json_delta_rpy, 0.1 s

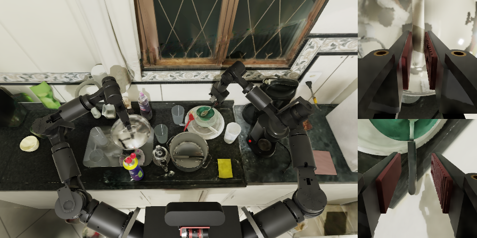R 677 -181 179, 32 0 -95, 73 63 25, 32. L 460 325 250, 0 1 -100, -90 -44 0, 12. Camera -86 34 1227, 52 1 -86, 0 -100 -1

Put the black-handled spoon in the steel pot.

{"right": {"position": {"x": 3.2, "y": -3.2, "z": -2.3}, "grip": 0.39}, "left": {"grip": 0.00}}
